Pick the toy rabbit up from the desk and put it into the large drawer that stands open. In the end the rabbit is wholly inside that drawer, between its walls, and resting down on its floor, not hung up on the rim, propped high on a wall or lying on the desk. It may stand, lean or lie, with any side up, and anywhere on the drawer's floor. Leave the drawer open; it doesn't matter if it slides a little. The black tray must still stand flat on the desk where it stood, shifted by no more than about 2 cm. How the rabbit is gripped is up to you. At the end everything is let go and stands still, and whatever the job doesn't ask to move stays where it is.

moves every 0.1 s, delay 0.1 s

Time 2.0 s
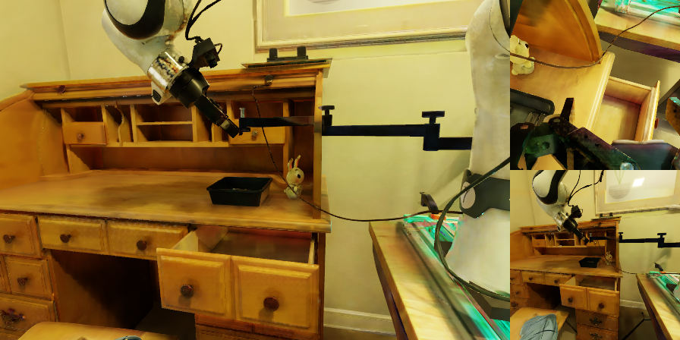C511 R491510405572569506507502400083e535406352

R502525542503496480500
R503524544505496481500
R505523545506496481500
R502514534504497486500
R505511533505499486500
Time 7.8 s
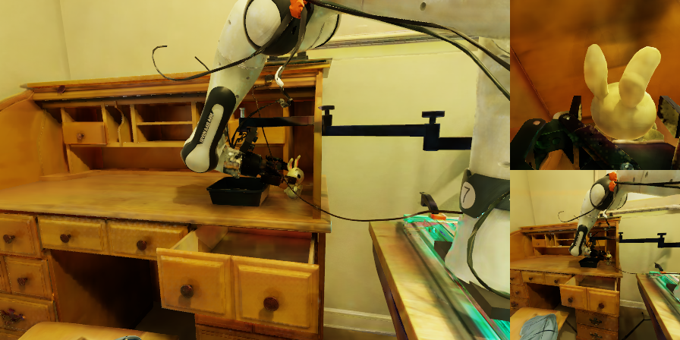C511 R532542453597523492485528405067e518455381

R504501498500498503460
R504501499500498503460
R504501498500498502460
R504501497499499501460
R504501496499499500460
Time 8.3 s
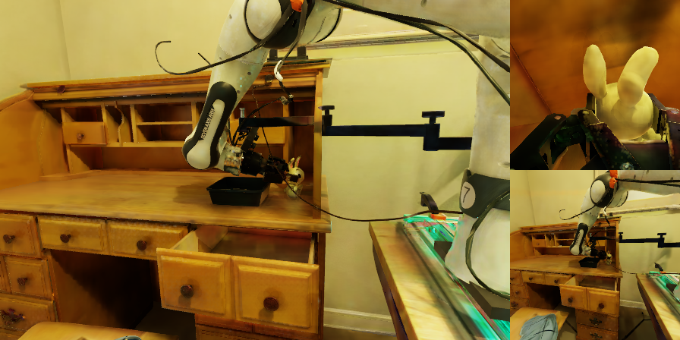C511 R532542453596526493485528405047e519453381

R503501496
R502501497
R501501498
hold
hold
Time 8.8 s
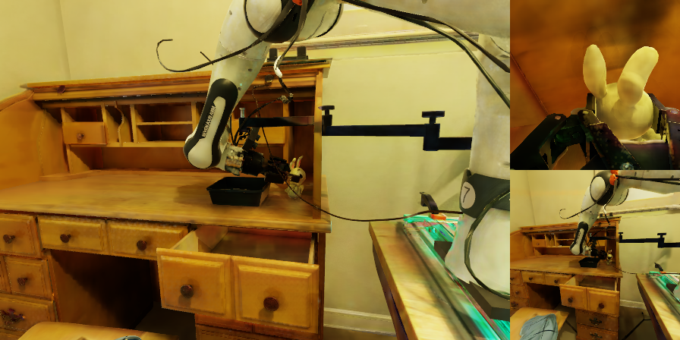C511 R533542452596526493486528405047e519451381

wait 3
R497496501500500496490
R494492502499501492490
R489487503500500489490
R484483507500499486490
R479479511501497486490
R476477514502495486490
R475476515503493487490
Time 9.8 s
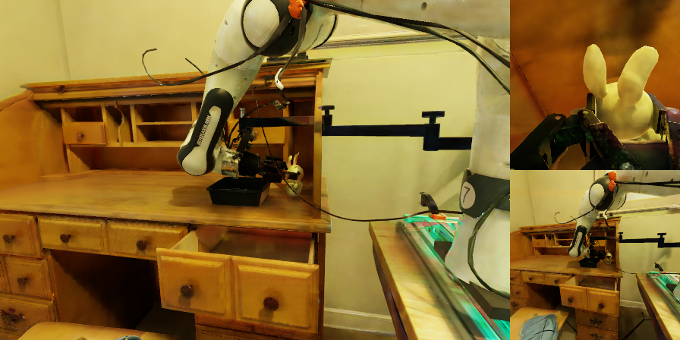C511 R530539451599516494489529405047e517457380

R474474516503491487490
R472473515502490488490
R471472514502488489490
R470472513501487491490
R471471511499486492490
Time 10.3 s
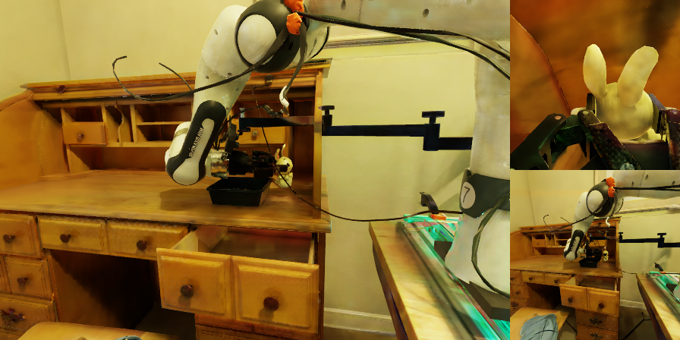C511 R522533454600504507505532405047e513463376

R471472510497484494490
R472473509495483495490
R472474508492481497490
R473474507490480498490
R471476505488479499490
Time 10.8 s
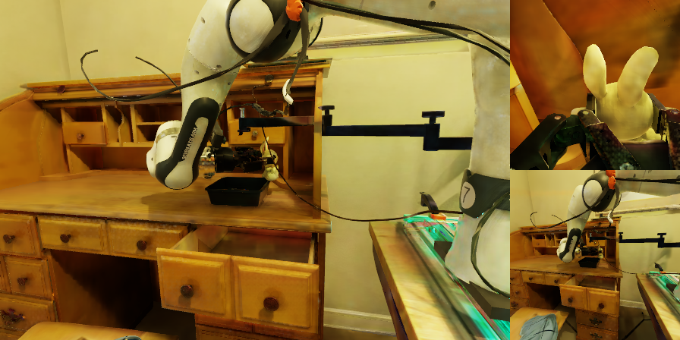C511 R511527457596499527527526407047e510459369

R470479503487478500490
R467484501486478501490
R464487500486477501490
R463490498487478502490
R463492496487478502490
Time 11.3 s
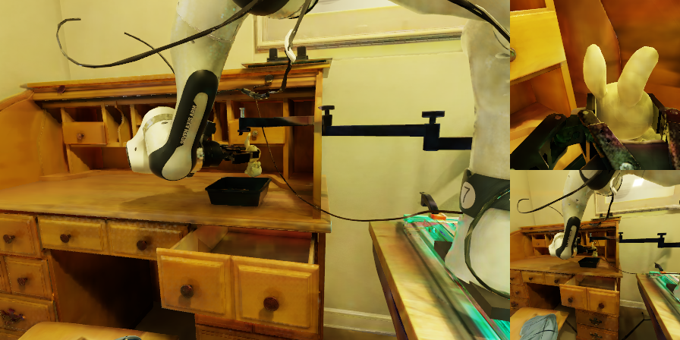C511 R497524457585505553551514415047e509446361

R466494493488479502490
R468494491489480502490
R473493487490480503490
R476493484490481503490
R480492478490481503490
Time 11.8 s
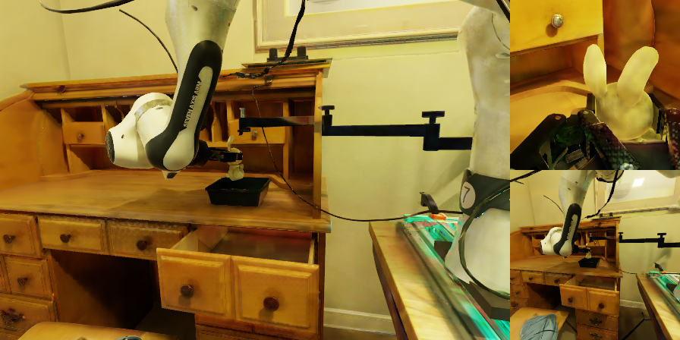C511 R483526453568517571571505430047e512435355

R483491474490480503490
R487492468489480503490
R490493464489479504490
R494497461489479504490
R497500459490479505490
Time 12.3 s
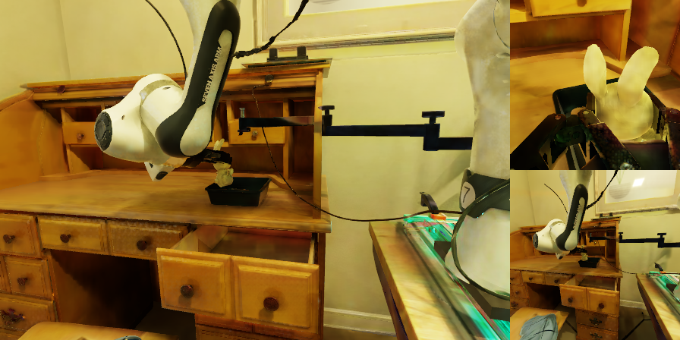C511 R476528441548530582586499450046e518422349

R501498471493485504490
R503502472493486504490
R502506472492485504490
R500507475493486505490
R502512474493485505490
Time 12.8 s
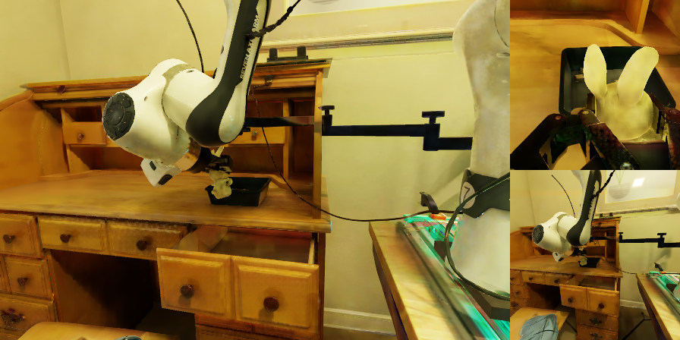C511 R475533426529541586595497469046e526412346

R502513475493486505490
R502513478493486504490
R502511483494488504490
R501508489496490503490
R499505493497492503490
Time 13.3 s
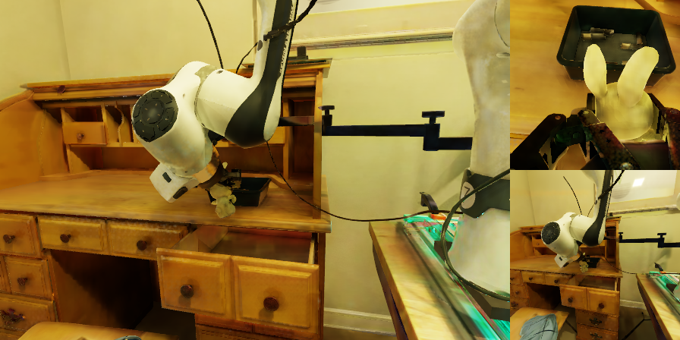C511 R477542415512551585599498487046e530407344

R497503497497494503490
R495499501498495503490
R495497503499496503490
R495496505499497503490
R495497505499497503490
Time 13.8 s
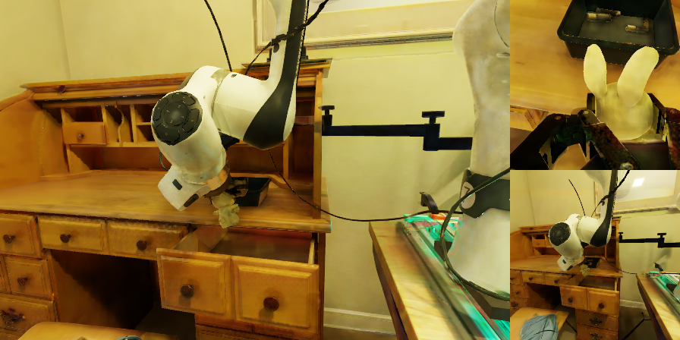C511 R479547411506555583600498494046e531407344

R495498505499497503490
R495499506499497503490
R495497508500498503490
R495495510500499503490
R494493511
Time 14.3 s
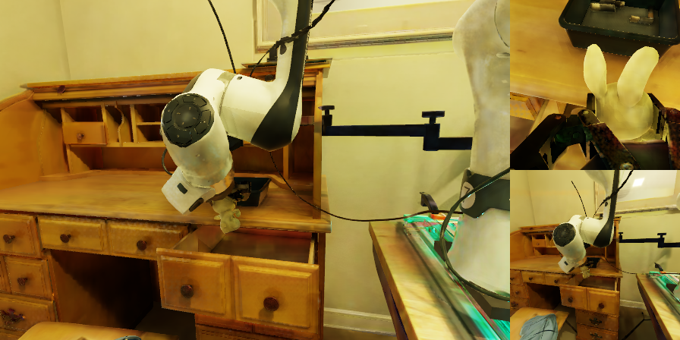C511 R479549409502557582600499498046e531407344

R494492512
R493492512
R493491512
R494492511
R494494508
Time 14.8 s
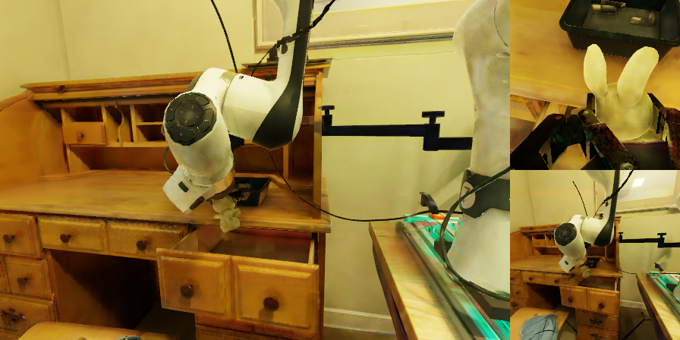C511 R479548410501557582600500498046e531406345

R495497505
R496500502
R498502500
R499502499
R499503499
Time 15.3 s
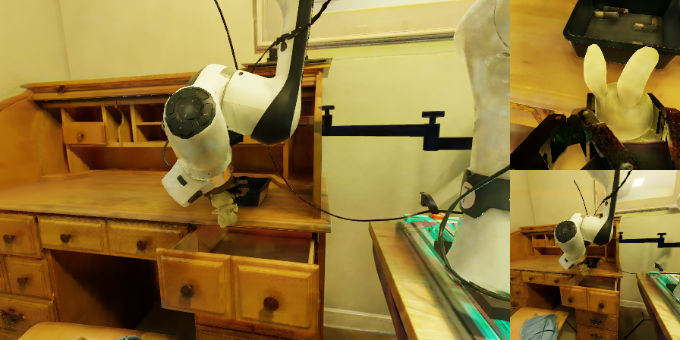C511 R478546412501557582600502498046e532406345

R500503499
R500503499
R500502499
R499502500
hold
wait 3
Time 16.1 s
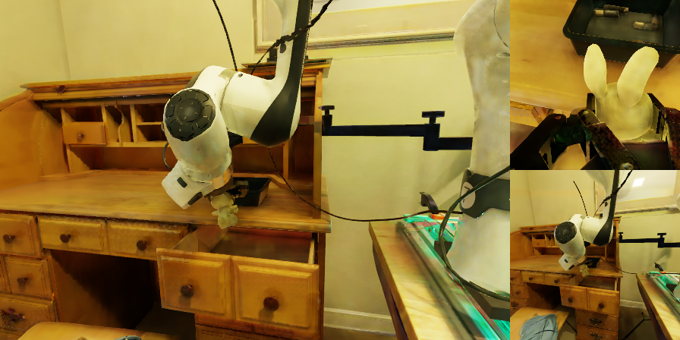C511 R478547412501557582600501498046e532406345

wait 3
R502509492496494500490
R503519484491489501490
R507532480487485501490
R514539479485486502490
R518545486485488502490
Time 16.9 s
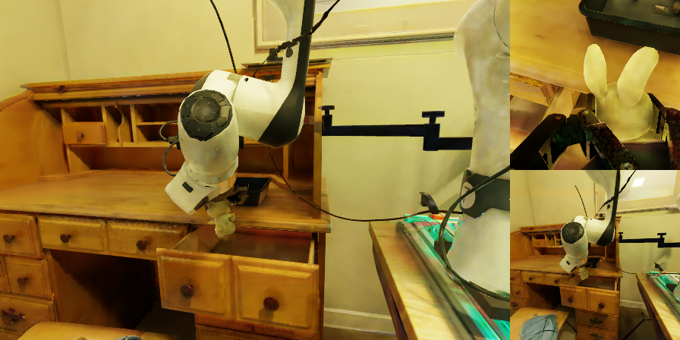C511 R476553407490563577599502511046e531407346

R519548491486490502490
R515539495489494502490
R511539495489496502490
R505539494488496503490
R500539493487497504490
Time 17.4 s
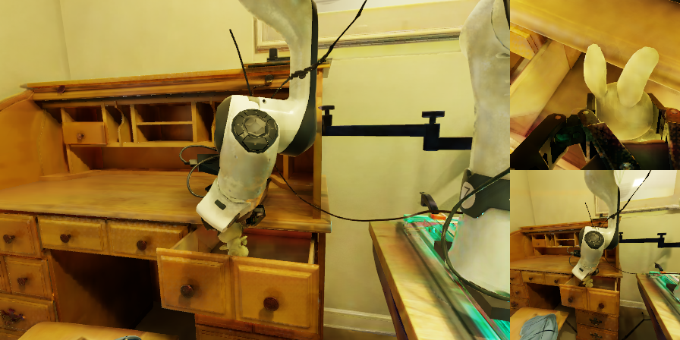C511 R482567405480573566597504524046e528412352

R500540493487498504490
R499538494487499504490
R498534495488499503490
R497524495490500503490
R496520498491500503490
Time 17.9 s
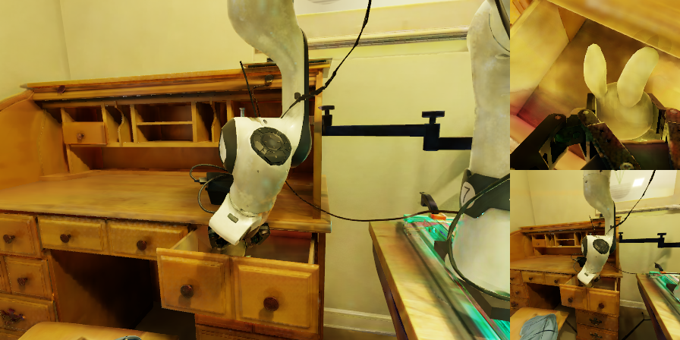C511 R483580404476580555595510528046e524419359

R496516498492501503490
R497514499492501503490
R497512499493501503490
R498511499493501502490
R498510500494501502490
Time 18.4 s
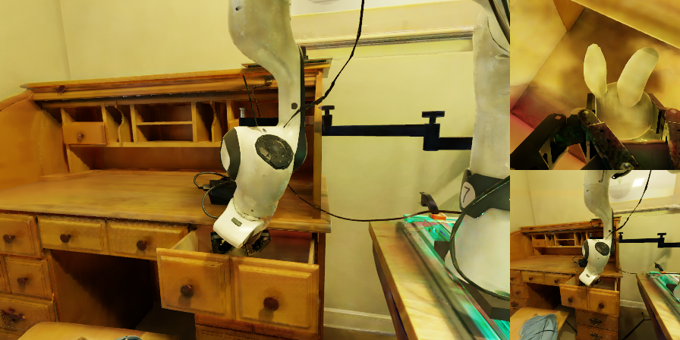C511 R483585405474583550595512529046e523423364

R498510500494501502490
R497509500494501503490
R497507498494502502490
R497504497495502502490
R496502495496502502490
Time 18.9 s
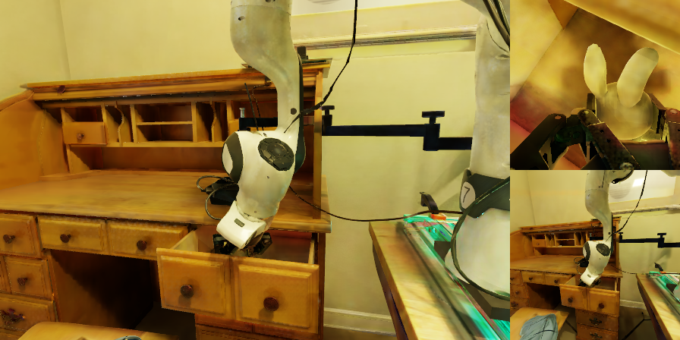C511 R484588407473584547595513530046e523425368

R496501494497502502490
R496501494497502502490
R497500494497502502490e506500508
R498500496497502502490e506500508
hold
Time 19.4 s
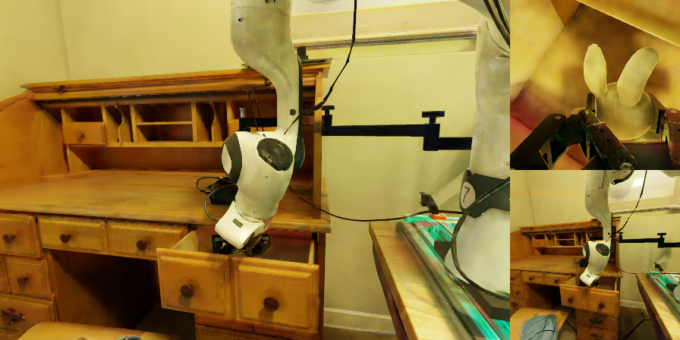C511 R483588406473585546595515529046e523426369

hold
hold
R499499498
R498499498
hold
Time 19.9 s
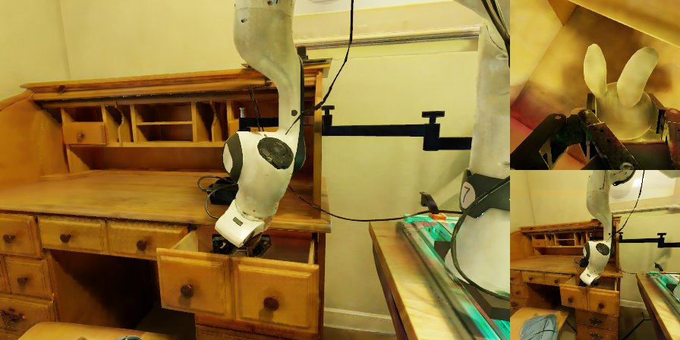C511 R483588406473585545595516527046e524426370

hold
hold
hold
R500499500500499500528
R500499500500499500528
R500499500500500500528
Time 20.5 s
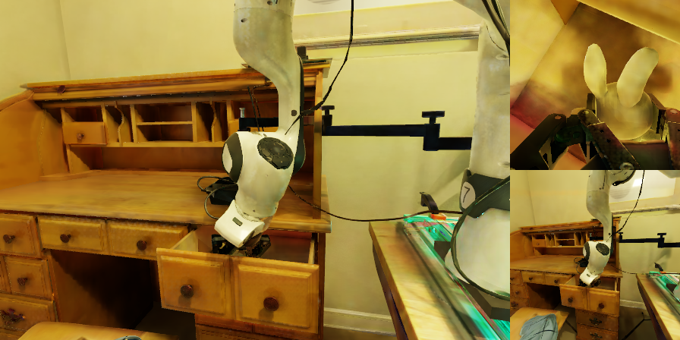C511 R483588405472585545595516528050e524426370

R500499500500500500521
R501499500500500500513
R501499500500500500505
hold
hold
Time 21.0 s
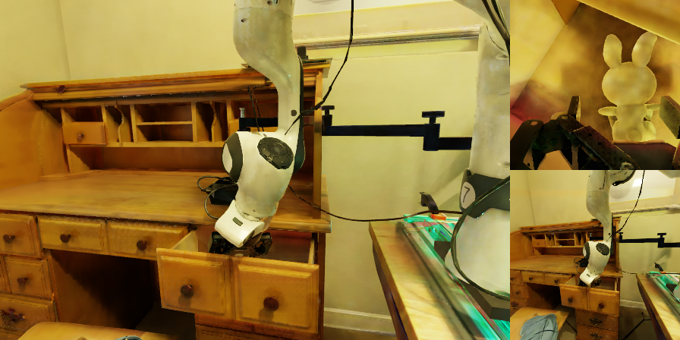C511 R483588405472585544595517528074e525426370

hold
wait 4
R500488498
R500476496
R498459487
R498445480
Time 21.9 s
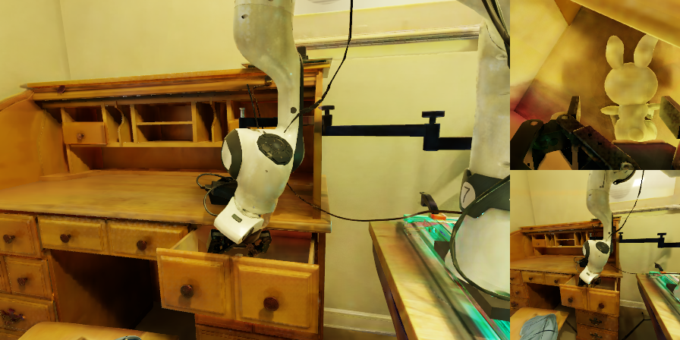C511 R482586405472585543594517528074e526423369

R497435472
R497429468
R500432473503500499500
R503437480503500499500
R508449491502500498500
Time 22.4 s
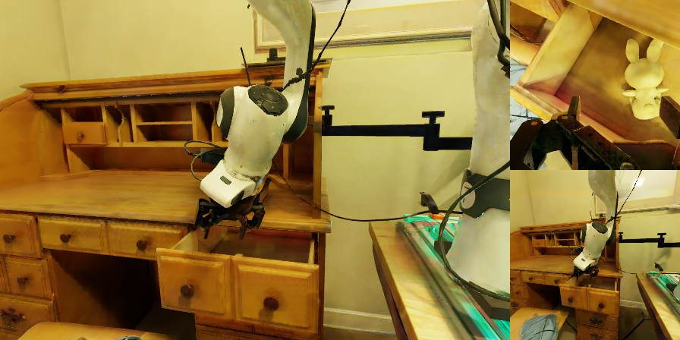C511 R478564395471585543594518528074e534408357

R510458499
R511474503502501498500
R509487504
R508496502
R506501501501500497500
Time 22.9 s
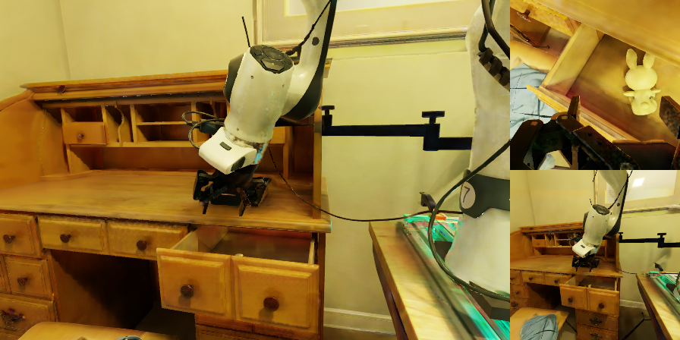C511 R479551394470585544594519528074e543400351

R504502501501500497500
R504501502
R503501502
R502501502
R501500502
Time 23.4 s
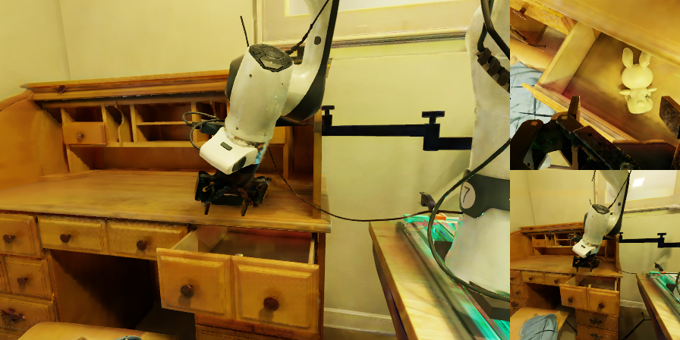C511 R480552394472585544595517528074e544400351

hold
hold
hold
hold
hold
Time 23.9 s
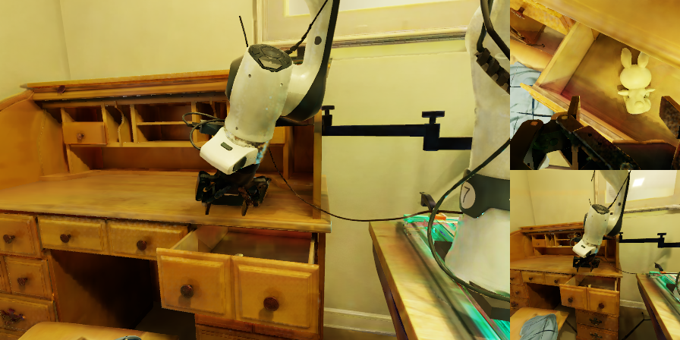C511 R480552394472585544595516528074e544400351

hold
hold
hold
hold
hold
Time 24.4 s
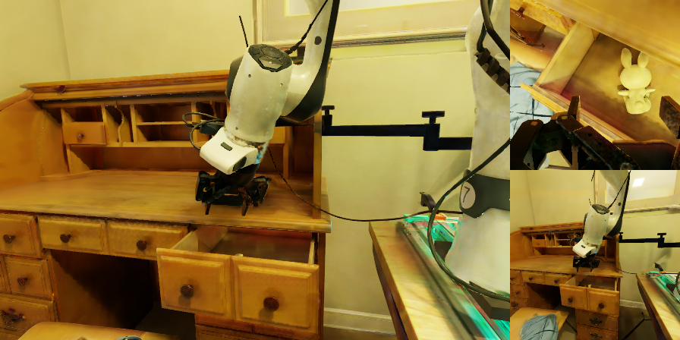C511 R480552394472585544595516528074e544400351

hold
hold
hold
hold
hold
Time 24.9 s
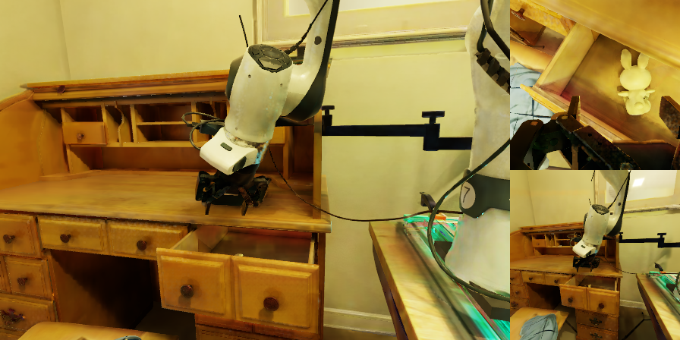C511 R480552394472585545595516528074e544400351

done
